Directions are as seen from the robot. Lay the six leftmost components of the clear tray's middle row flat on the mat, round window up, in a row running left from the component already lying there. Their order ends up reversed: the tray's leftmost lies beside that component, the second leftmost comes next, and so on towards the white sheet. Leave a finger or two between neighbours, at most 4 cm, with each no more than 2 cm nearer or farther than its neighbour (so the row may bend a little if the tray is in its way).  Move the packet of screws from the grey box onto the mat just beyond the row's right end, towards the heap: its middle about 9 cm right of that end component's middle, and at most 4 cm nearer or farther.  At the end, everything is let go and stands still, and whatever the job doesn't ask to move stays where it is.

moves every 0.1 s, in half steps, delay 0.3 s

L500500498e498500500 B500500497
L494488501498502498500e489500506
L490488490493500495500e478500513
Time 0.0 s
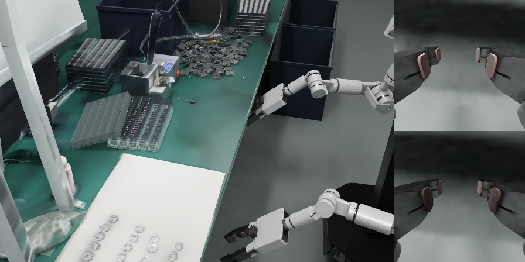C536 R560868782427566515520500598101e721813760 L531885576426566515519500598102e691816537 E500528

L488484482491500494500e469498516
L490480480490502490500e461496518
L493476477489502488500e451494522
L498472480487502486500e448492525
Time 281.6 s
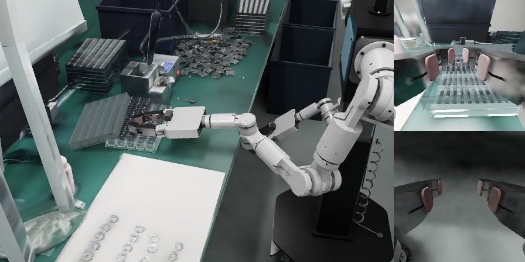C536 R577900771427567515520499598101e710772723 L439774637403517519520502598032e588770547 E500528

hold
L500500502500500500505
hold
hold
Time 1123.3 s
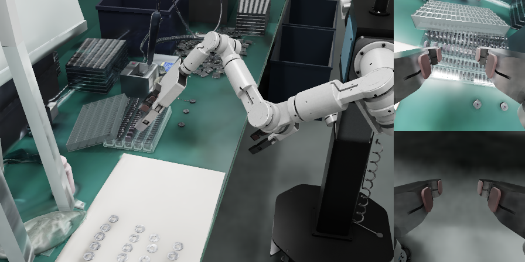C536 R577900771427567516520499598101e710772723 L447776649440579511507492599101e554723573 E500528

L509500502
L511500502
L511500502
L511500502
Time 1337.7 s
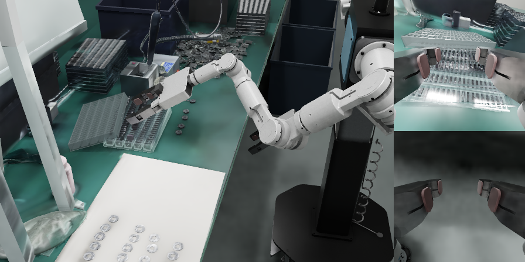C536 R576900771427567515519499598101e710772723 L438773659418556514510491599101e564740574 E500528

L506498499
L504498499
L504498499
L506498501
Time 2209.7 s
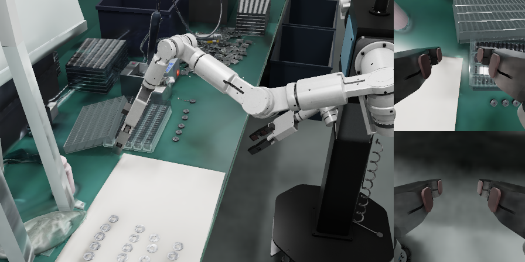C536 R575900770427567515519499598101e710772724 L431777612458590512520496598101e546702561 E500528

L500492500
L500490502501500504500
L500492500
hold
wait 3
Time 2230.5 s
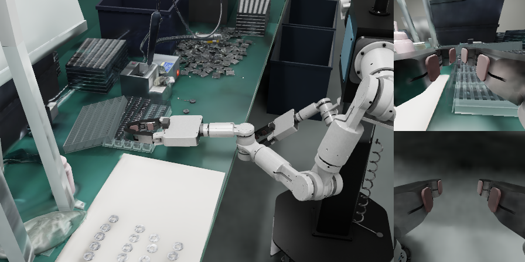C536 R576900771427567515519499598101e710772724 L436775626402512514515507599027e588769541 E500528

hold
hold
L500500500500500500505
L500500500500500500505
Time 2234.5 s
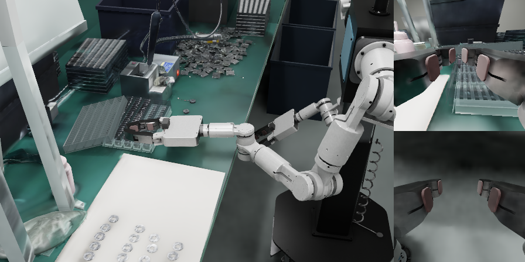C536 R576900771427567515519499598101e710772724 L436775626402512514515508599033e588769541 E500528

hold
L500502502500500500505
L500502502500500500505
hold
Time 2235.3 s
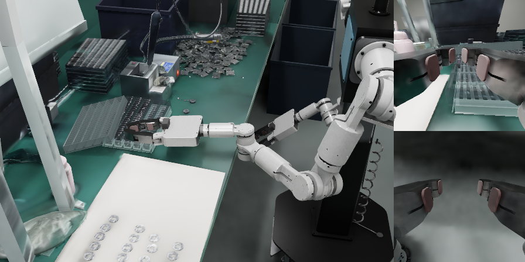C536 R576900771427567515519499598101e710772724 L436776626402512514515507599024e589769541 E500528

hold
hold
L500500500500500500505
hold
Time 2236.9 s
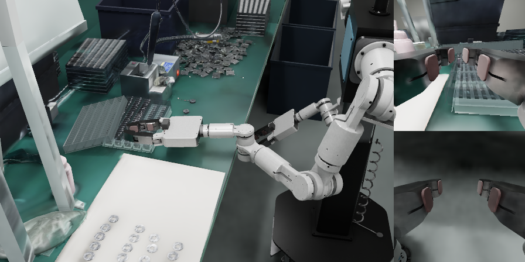C536 R576900771427567515519499598101e710772724 L435776626402512514515508599031e589769542 E500528

L500500500500500500505
L500500500500500500505
hold
hold
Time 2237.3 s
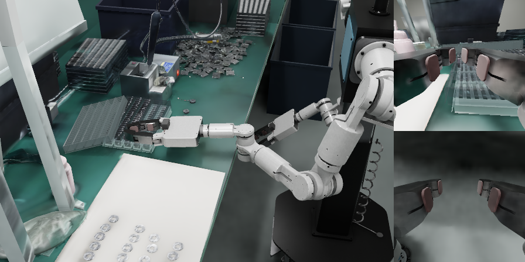C536 R576900771427567515519499598101e710772724 L435776626402511514515508599032e589769542 E500528

hold
hold
L500500500500500500505
L502500500500500500505
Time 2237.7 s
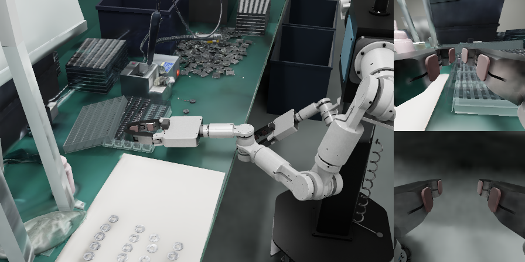C536 R576900771427567515519499598101e710772724 L435776626402512514515508599025e589769542 E500528

hold
hold
hold
L500500500500500500506
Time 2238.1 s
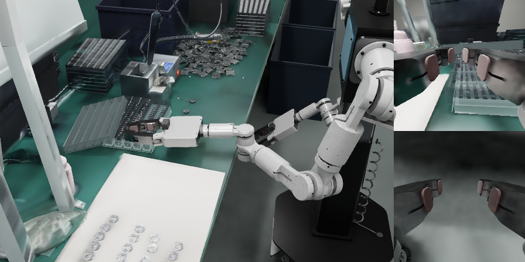C536 R576900771427567515519499598101e710772724 L436776626402511514515508599025e589769542 E500528

hold
hold
hold
hold
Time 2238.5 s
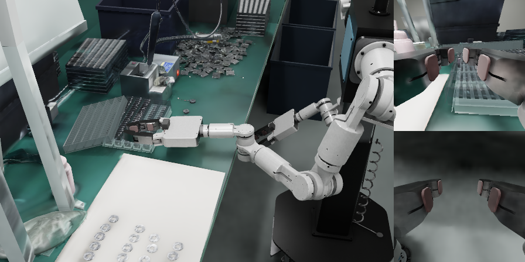C536 R576900771427567515519499598101e710772724 L436776626402511514515508599032e589769542 E500528

L500500500500500500505
hold
hold
hold
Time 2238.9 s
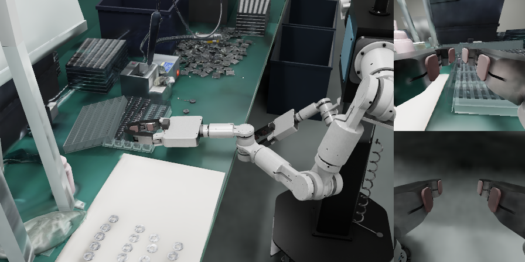C536 R576900771427567515519499598101e710772724 L435776626402511514515508599033e589769542 E500528

hold
L500500500500500500505
hold
hold
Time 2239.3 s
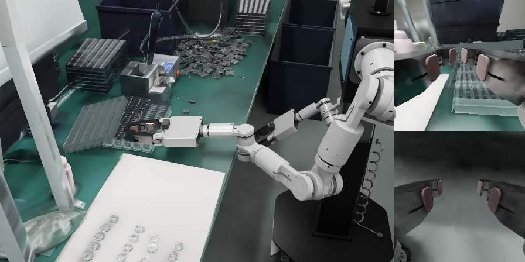C536 R576900771427567515519499598101e710772724 L435776626402511514515508599033e589769542 E500528

hold
hold
L500500500500500500505
hold
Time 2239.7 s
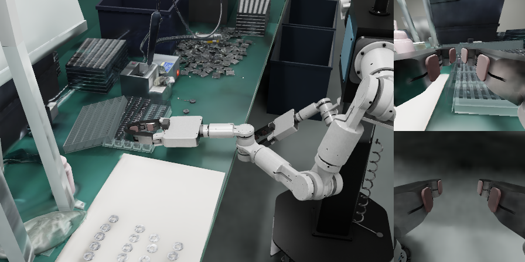C536 R576900771427567515519499598101e710772724 L435776626402511514515508599025e589769542 E500528

hold
hold
L498500502
L496498503
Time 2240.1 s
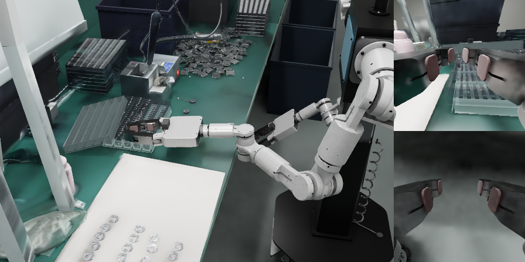C536 R576900771427567515519499598101e710772724 L435776626402511514515508599028e589769542 E500528

L496500503500500500505
L494500503
L494500501
L496500501
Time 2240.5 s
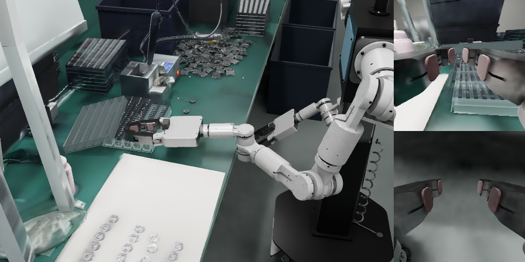C536 R576900771427567515519499598101e710772724 L435776627402511514515507599030e588769542 E500528

hold
hold
hold
hold
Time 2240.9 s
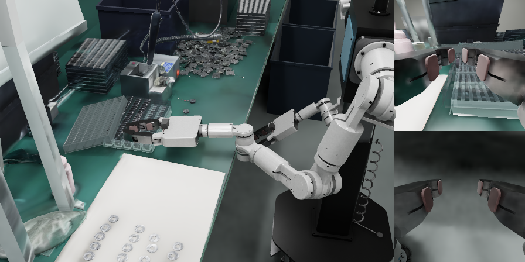C536 R576900770427567515519499598101e710772724 L435776627402511514515507599027e588769542 E500528

hold
hold
hold
hold
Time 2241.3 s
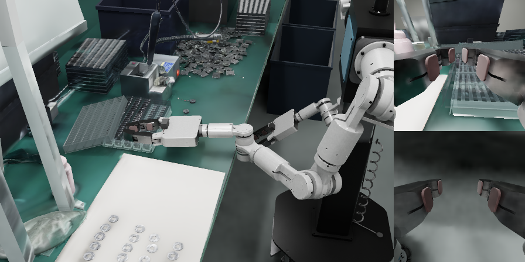C536 R576900770427567515519499598101e710772724 L435776627402511514515507599030e588769542 E500528

hold
hold
L498502500
hold
L498502498
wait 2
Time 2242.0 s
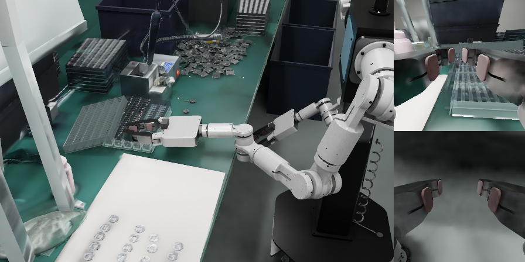C536 R576900770427567515519499598101e710772724 L434776627402511514515507599030e588769542 E500528

hold
hold
hold
hold
L498500500
hold
L496500501
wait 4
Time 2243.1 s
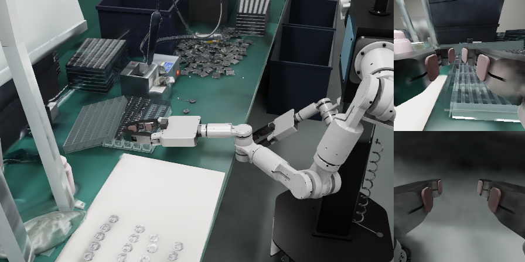C536 R576900770427567515519499598101e710772724 L434776627402511514515507599030e587769543 E500528

L500500500500500500496
hold
L500500500500500500495
hold
L498500500
hold
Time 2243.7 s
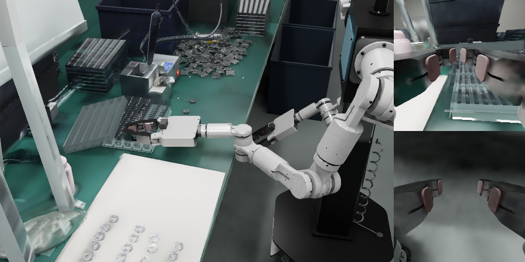C536 R576900770427567515519499598101e710772724 L433776627402511514515507599018e587769543 E500528

hold
hold
hold
hold
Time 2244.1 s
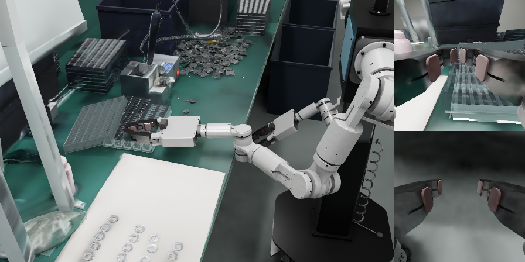C536 R576900770427567515519499598101e710772724 L433776627402511514515507599019e587769543 E500528

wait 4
L500500500500500500507
L500498500500500500507
L500498500500500500505
L500500500500500500505
hold
hold
L498500500
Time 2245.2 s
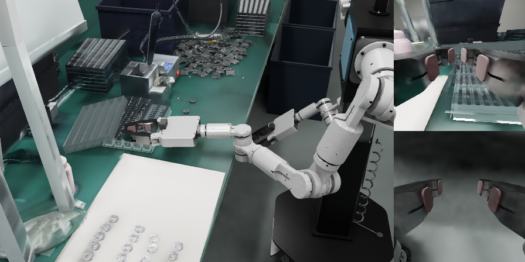C536 R576900770427567515519499598101e710772724 L433776627402511514515507599031e587769543 E500528

L496498501
L496498501
L496502501
hold
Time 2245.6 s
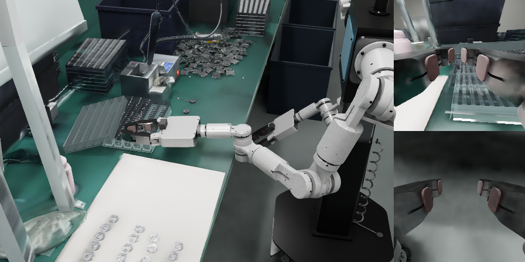C536 R576900770427567515519499598101e710772724 L433777627402511514515507599031e587768543 E500528

L496500501
hold
hold
hold
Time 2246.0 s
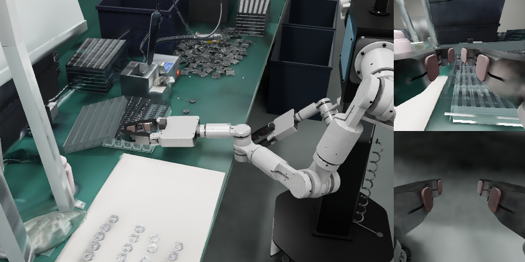C536 R575900770427567515519499598101e710772724 L433777627402511514515507599029e587768543 E500528

hold
hold
L500502500
L498502500
L496502501
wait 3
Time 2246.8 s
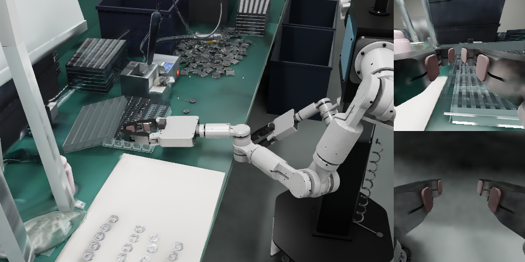C536 R575900770427567515519499598101e710772724 L432777627402511514515507599029e586768543 E500528

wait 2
L498496500
L498492500
L498492500
L500492500
L500492500
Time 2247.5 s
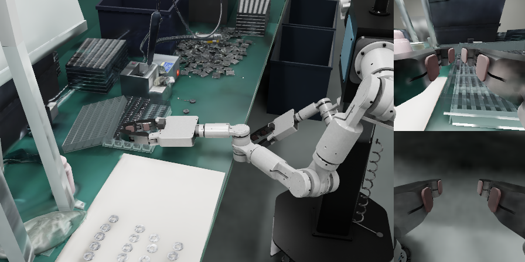C536 R575900770427567515519499598101e710772724 L432777627402512514515507599029e586768543 E500528

L500494502
L498496500
L496498501
L498502500
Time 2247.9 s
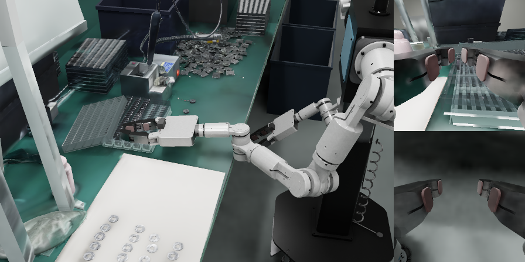C536 R575900770427567515519499598101e710772724 L432777627402512514515508599029e586768543 E500528

L498502500
L500502500
hold
hold
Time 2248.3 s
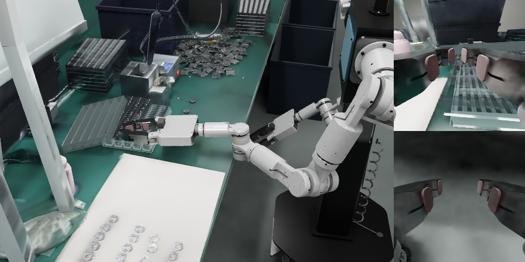C536 R575900770427567515519499598101e710772724 L431776627402512514515507599029e586768543 E500528

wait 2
L500502500
L500504500
hold
L500504502
L500506502
L500504500
L500504500
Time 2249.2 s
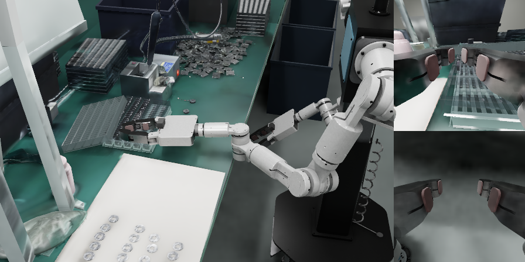C536 R575900770427567515519499598101e710772724 L431776627402511514515508599029e586768544 E500528

hold
hold
hold
hold
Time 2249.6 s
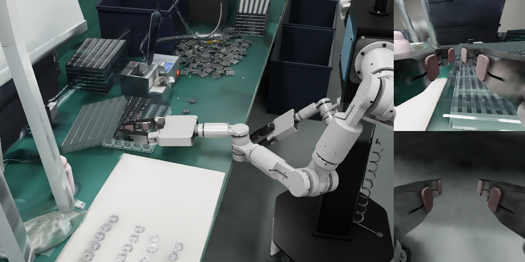C536 R575900770427567515519499598101e710772724 L431776628402511514515507599029e586767544 E500528

L500502498
L502504498
hold
L502502500
L504504499
L506502499
L506502499
L504502499
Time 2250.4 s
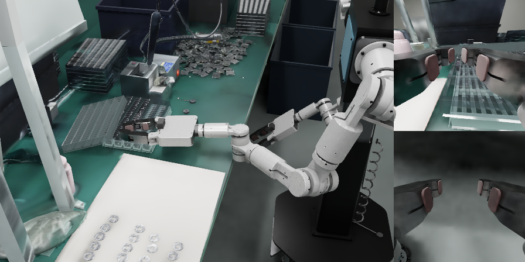C536 R575900770427567515519499598101e710772724 L431776628402511514515507599029e586768544 E500528

L504500499
L506500499
hold
L504502499
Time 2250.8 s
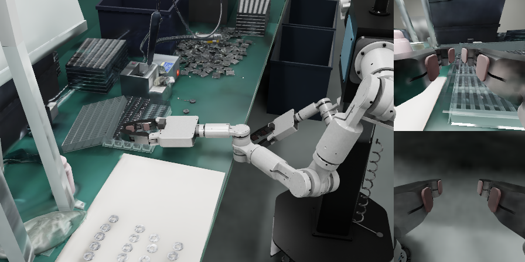C536 R575900770427567515519499598101e710772724 L432777628402511514515507599029e587768543 E500528

L504502499
L504502499
hold
hold
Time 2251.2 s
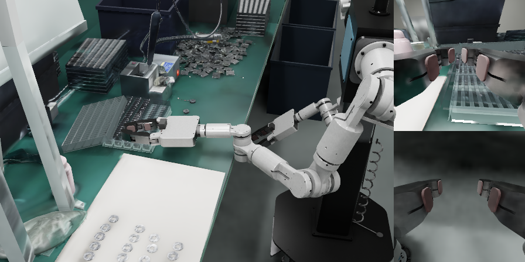C536 R575900770427567515519499598101e710772724 L433776628402511514515507599029e587768543 E500528

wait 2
L500494500
L500486500
L500484500
L500486500
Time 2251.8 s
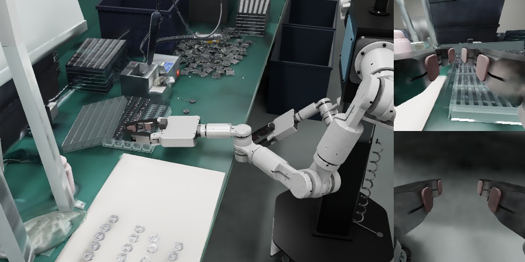C536 R575900770427567515519499598101e710772724 L433776628402511514515507599029e587769543 E500528

L500484500500500500505
L500480500500500500505
L497480494499500484519
L496482489500500469519
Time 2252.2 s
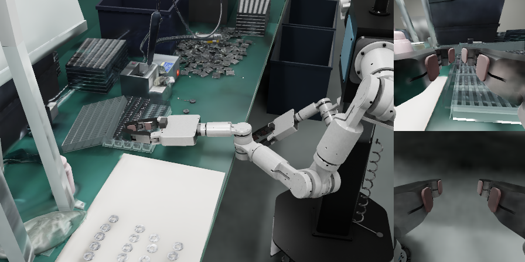C536 R575900770427567515519499598101e710772724 L433775627402512514515508599033e587768543 E500528

L496478491504498467521
L494478491504498467519
L495478493504500467519
L494480491502500467515
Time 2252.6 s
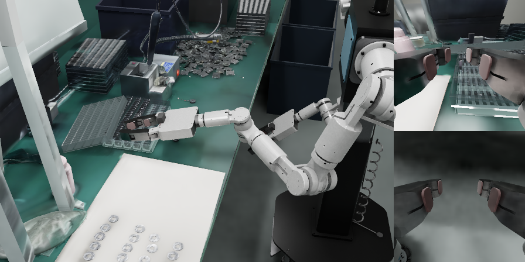C536 R575900770427567515519499598101e710772724 L433773624407534513515505599066e580763547 E500528

L495482493501500484500
L493486497502502487512
L498504492500502478511
L494496491500502480500
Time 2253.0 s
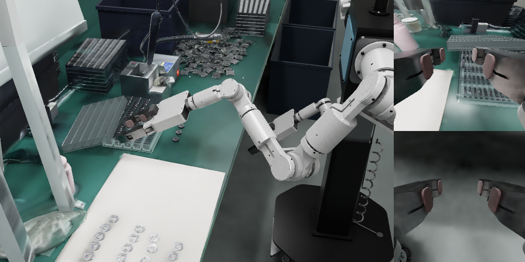C536 R576900770427567515519499598101e710772724 L433770623415551514517501599086e570753551 E500528

L495492495500500490500
L495494497500500492510
L497504496500502488511
L497502494500502488500
